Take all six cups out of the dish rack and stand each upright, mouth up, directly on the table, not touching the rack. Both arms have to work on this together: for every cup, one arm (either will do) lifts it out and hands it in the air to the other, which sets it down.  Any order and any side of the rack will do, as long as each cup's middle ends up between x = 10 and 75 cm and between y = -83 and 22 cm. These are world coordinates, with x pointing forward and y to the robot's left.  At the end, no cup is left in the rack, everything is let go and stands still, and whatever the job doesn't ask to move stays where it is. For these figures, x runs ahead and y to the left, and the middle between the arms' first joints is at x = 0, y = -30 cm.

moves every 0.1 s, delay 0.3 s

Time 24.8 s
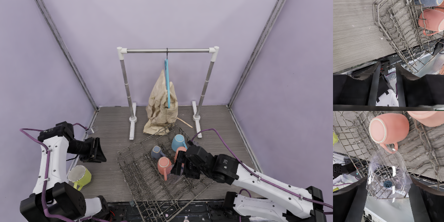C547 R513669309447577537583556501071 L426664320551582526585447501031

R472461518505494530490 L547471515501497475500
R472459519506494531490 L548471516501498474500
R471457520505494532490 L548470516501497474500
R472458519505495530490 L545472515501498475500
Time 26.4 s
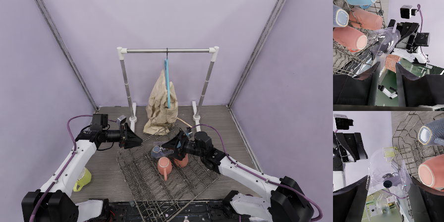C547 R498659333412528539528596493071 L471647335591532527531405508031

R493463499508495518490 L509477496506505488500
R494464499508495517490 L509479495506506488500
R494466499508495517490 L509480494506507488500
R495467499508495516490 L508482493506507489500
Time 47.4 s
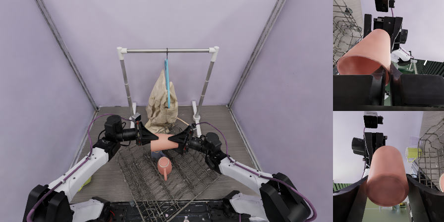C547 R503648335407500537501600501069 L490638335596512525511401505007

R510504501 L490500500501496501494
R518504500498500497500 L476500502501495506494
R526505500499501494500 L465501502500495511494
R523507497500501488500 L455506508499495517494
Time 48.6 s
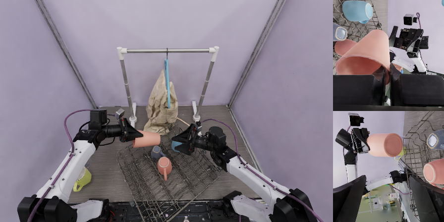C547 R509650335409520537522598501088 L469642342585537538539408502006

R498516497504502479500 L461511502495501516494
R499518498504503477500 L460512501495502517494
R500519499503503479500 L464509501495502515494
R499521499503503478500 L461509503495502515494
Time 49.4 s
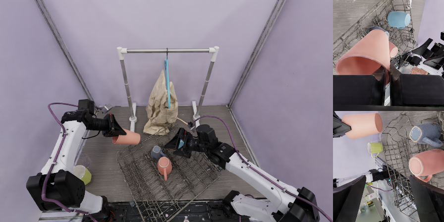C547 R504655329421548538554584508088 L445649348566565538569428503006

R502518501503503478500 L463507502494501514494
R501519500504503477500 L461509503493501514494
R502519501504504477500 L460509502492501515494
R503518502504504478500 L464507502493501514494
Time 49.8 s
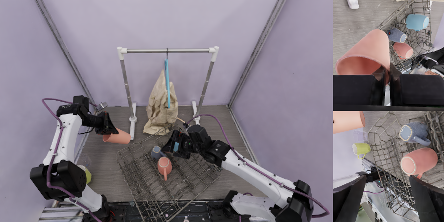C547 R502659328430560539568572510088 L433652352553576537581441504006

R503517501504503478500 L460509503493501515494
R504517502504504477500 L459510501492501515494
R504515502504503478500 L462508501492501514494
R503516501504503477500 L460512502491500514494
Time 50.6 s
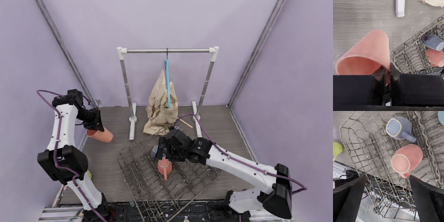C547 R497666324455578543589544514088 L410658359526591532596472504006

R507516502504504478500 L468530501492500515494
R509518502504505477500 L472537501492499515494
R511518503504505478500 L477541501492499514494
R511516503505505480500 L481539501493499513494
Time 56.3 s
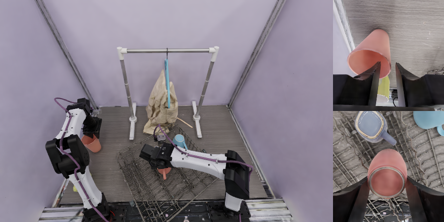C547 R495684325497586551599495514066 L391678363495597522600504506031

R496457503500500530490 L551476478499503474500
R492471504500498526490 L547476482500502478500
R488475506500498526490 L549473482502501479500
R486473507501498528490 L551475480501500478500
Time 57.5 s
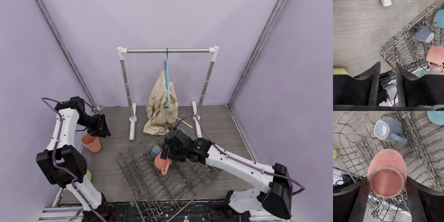C547 R501671327456579543589545506066 L420662353545585527588452505031

R481452509505499534490 L552475487500501477500
R482452509505498534490 L549476488500501478500
R483449510505498534490 L549476487500501477500
R482446509506498535490 L549474487500500476500
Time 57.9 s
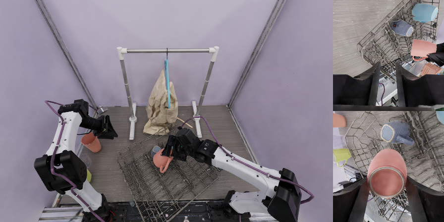C547 R501669329444572542580560503066 L433658348560575526577437505031

R482446508507498534490 L546475489500500477500
R484445507507497535490 L548474489500501476500
R485442508508497536490 L549473489501501476500
R486442508508497535490 L545474490501502477500
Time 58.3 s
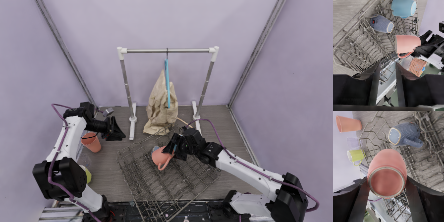C547 R501668331432560541565576498066 L448653344574562526563422506031

R486440506509497535490 L544473490501502476500
R486439504509496534490 L540472494501502477500
R488439503510496532490 L536475494501502479500
R490440503510496529490 L529476497501502482500
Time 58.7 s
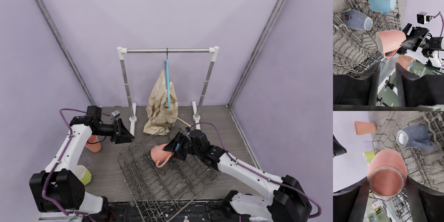C547 R501666333423548542549587493066 L460649340584547526547412505031

R491441502511496528490 L524477498502502483500
R491444501511496527490 L520479499501503484500
R492448500510496525490 L519482498501503485500
R493451500510496523490 L517482498502504486500
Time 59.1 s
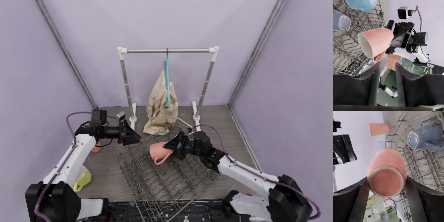C547 R500664334417536543536593491066 L468646338590534526534406505031

R494453501509497522490 L515483497502504487500
R494457501509497519490 L513483497503504489500
R495459500509497519490 L512484496503504490500
R495459500509497519490 L512485496503505490500
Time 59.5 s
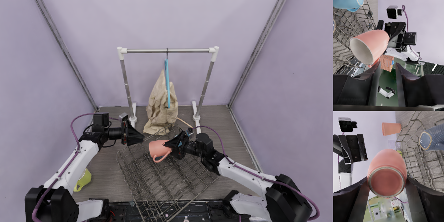C547 R499660335413523544521597491066 L473644338594522526521402506031

R496460500509497518490 L511486495503505491500
R497460499509496516490 L508488496503504493500
R497460499510496514490 L506489497503503496500
R497461498510496512490 L505491497503503497500
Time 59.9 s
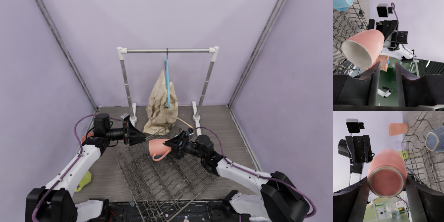C547 R499659335412517544514598490066 L475642338596515525514401506031

R497463497510497511490 L504492497502503498500
R497466497509497510490 L504494496502503499500
R497468498509497509490 L503496497
R498472499508498508490 L502498498
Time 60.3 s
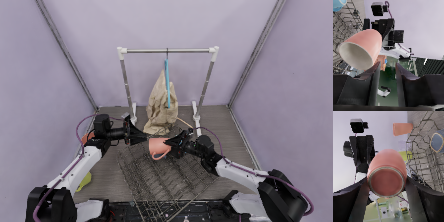C547 R499657336411513544510599490066 L476640338596511524510401504031

R499477500507499506490 L501498500
R499482501506500504490 L500498501
R500487502505501502490 L500498501
R500490502503501501490 L500498501
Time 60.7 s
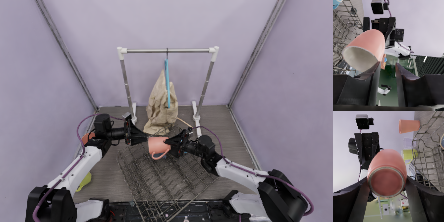C547 R498653335409506542504600494066 L477640337597510522510401503031

R500492502 L500498501
R500494502 L500498501
R501496501
R501499501
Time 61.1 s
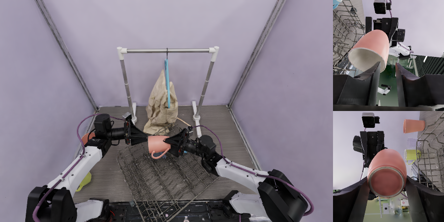C547 R498650335409503541501600497066 L477640337597510522510401503031

hold
R500502501
R500503501
R500504501
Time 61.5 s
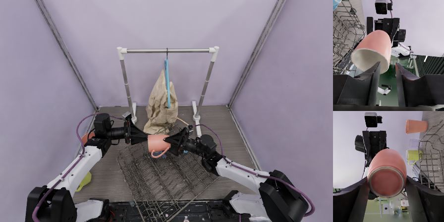C547 R498648335409501541500600498066 L477639337597510522510400502031

R500504501
R500504501
R500503501
R500503501
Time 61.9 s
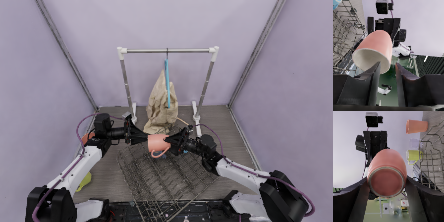C547 R498648335409501541500600498066 L477639337597510522510401502031

hold
hold
hold
hold
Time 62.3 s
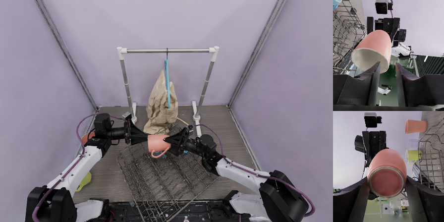C547 R498649335409502542501600497066 L477639337597510522510401502031

L506500499500499499500
L511500498500498498500
L519500496500496496500
L523503495499493495500
L520504497498493495500
L517501501499492496500
L509499505499493497500
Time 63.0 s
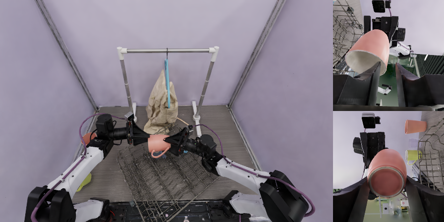C547 R498649335409502542501600498066 L482639334597508521508400501031

L504501505499494498500
L501503504498495498468
L500505503498496499468
R500503499 L500504502499496499480
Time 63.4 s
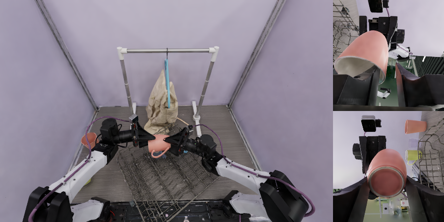C547 R498649335409502542501600498066 L487638334597506524506400501031

R500507498 L500502501499497499492
R500507499 L500502500499498499492
R500506499 L501501500499498499492
R500505499499500500523
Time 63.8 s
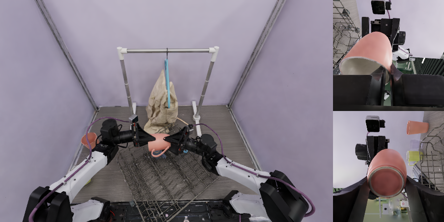C547 R498648335409501542500600499066 L487639334596506526505400502008

R501504499499500500523
R505503499499500500522 L496499500
R510506499 L490498500501501501492
R519508500498500496500 L478499502500500506492
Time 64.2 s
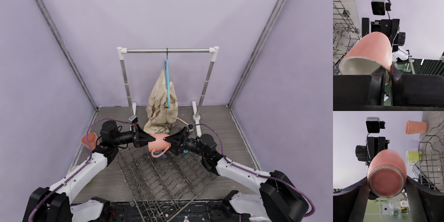C547 R498647335409500542500600500086 L487640334596506528505400504008

R527509499499500493500 L468502503498499511492
R526512498502500487500 L462504507497499518492
R522515497505499482500 L461507510496499522492
R513525499505499476500 L462512510494501524492
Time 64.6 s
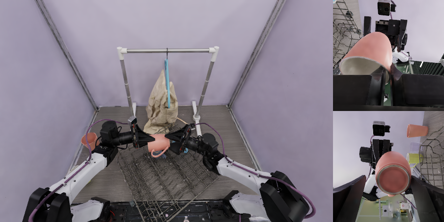C547 R502647338411500545501600500088 L483642336595510531508401507008

R509530504504499473500 L462522511490502525492
R509531507505500472500 L461530512487501526492
R511532508506501472500 L461529511487500526492
R512534510506502471500 L461524509488500526492
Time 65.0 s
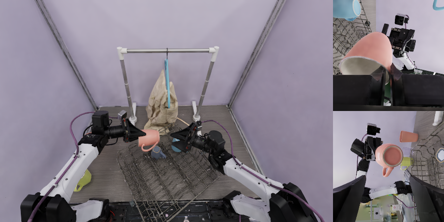C547 R507647340413507548512599508088 L473641342589527536526404509008

R513534512506503471500 L461519508489500525492
R514534513506503471500 L460516510490500524492
R514535514505504471500 L459517511489499524492
R514537513505504471500 L459517512489499524492
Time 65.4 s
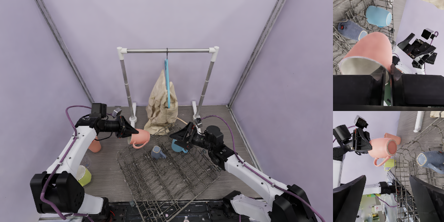C547 R509651342416520550533593517088 L461650350576555536550416522008

R514535512506503471500 L459517512488498524492
R514533511506503471500 L459516512488498523492
R513531510506502471500 L458516512488497523492
R513530510506502471500 L458516512488497524492
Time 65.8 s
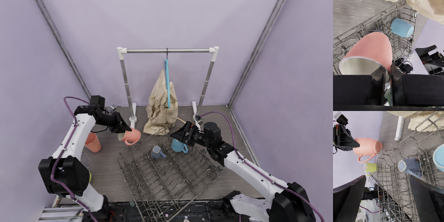C547 R513658349427534559556579524088 L448656359555577533570436531008

R513530511507503471500 L457516512488496524492
R514529510506503471500 L457519511487496524492
R514528510506503472500 L458522509487496524492
R513522507504502477500 L467519501488498518492
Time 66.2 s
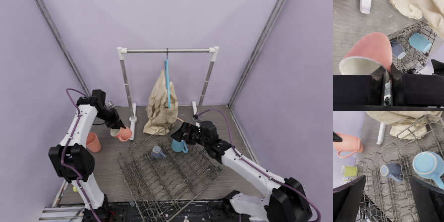C547 R515664354438544565573562528088 L436662367533590529581458540008

R512521507504502479500 L471524498489498517492
R511521506504502479500 L474528496489498517492
R509520505504501480500 L476527498490498516492
R508521505504501480500 L479535499490498516492
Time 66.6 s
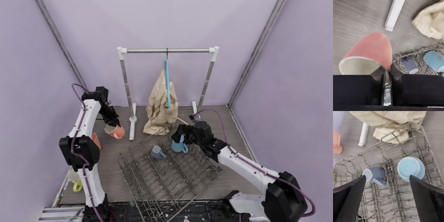C547 R518668357448549570584546530088 L427668372514596523586476546008

R508520504505501481500 L484538499491498515492
R507519504505502483500 L487536498492498514492
R506517503504501485500 L489531496492498512492
R506518501503501487500 L489526496493498510492
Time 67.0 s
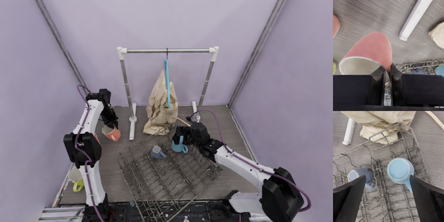C547 R520674359459552575591528530088 L421678374498599517587494549008

R506520499501501488500 L490522495494498508492
R505520497500501489500 L491520492494498506492
R505522495499500489500 L493517491494499505492
R506522494498500490500 L494516491493499504492
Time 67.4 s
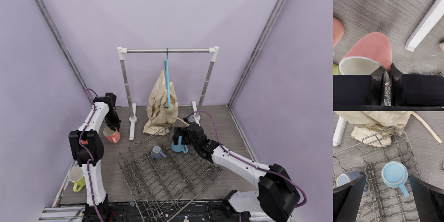C547 R520674361465550579594518530088 L419685375489598514586502551008

R506522493498500491500 L494513491493500504492
R505522493497500492500 L495513490493500503492
R504522492497499493500 L495515489493500503492
R504522493497499494500 L495513487493500502492
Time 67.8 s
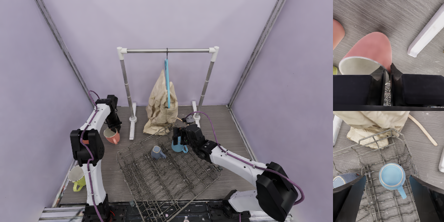C547 R520675362468550581595513529088 L419689376486598514585505552008

R504521492496499494500 L495510488493500502492
R504519492496499494500 L495506489494500502492
R503518492496499494500 L495505489494500502492
R503517492496499494500 L495505488494501502492
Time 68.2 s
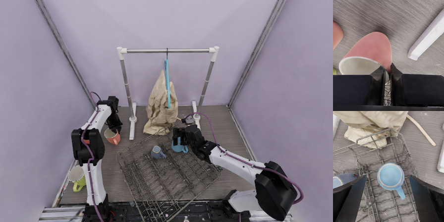C547 R521677362469550581595512529088 L419691376485598514585505552008

R503518492496499495500 L495505487493501502492
R503517492496499495500 L495504487493501502492
R504513494497499496500 L496502489494501502492
R503507496498499497500 L497502491495501501492
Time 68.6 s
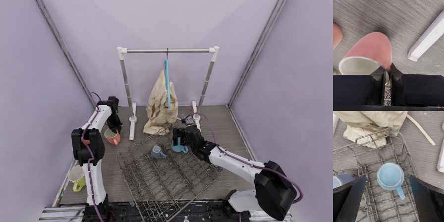C547 R520678362470550581595511529088 L418692375485598513585506552008

R502503498 L498500495
R502503498 L498499498
R501502498 L499498500
L500498502
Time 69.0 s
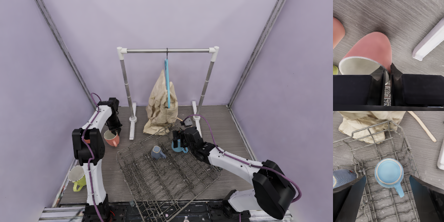C547 R521681361470553580595508530088 L418693373484598508585509552008

L500498503
L500497503
L500498503
L500498503
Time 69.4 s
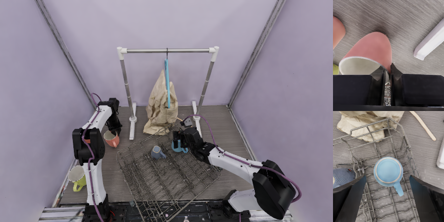C547 R522681360471554579595507530088 L418693372484598508585510551008

L500498503
L500499502
hold
hold
